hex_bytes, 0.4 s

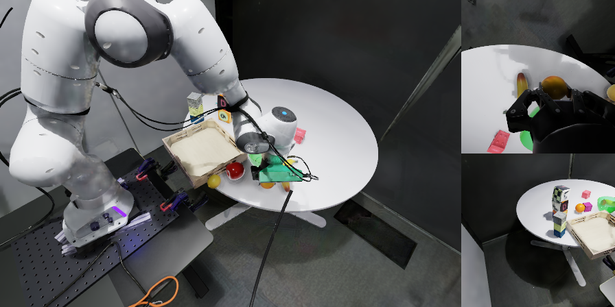R 141 705 475, -1 100 2, -100 -1 -3, 57. Camera 758, 0 75 67, 100 0 0

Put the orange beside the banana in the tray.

6969E16E58297FA765CF8
